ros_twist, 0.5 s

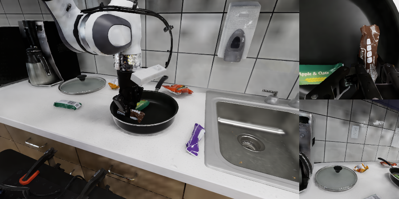R 415 -115 63, -2 -1 -100, -97 25 2, 24. Camera 9 -335 362, 83 30 -47, 34 -94 1

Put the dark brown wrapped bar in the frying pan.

twist: {linear: {x: -0.001, y: 0.000, z: -0.034}, angular: {x: 0.00, y: 0.00, z: 0.00}}
gripper: {position: 0.000}
